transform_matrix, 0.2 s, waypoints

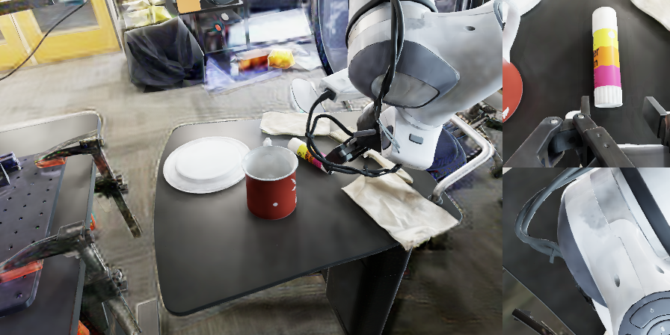R 626 27 38, -21 55 -81, 94 35 0, 55. Camera 346 -420 431, 18 77 -62, 95 -29 -8
matrix: -0.288 0.935 -0.205 0.626 0.755 0.354 0.552 0.027 0.589 0.004 -0.808 0.038; gripper: 0.055

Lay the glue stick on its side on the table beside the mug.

matrix: -0.285 0.935 -0.211 0.621 0.744 0.355 0.566 0.023 0.604 0.004 -0.797 0.112
